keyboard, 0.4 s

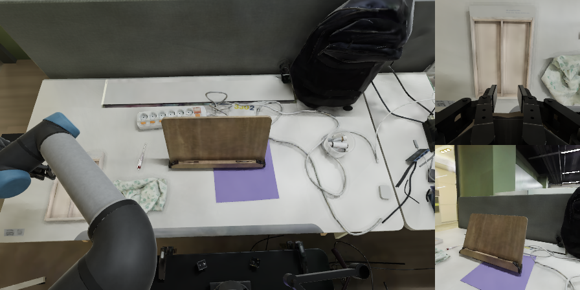R -566 791 242, 0 100 0, 100 0 4, 30. Camera 1021, 0 91 41, 100 0 0

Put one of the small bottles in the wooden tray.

> d12 r39 s11
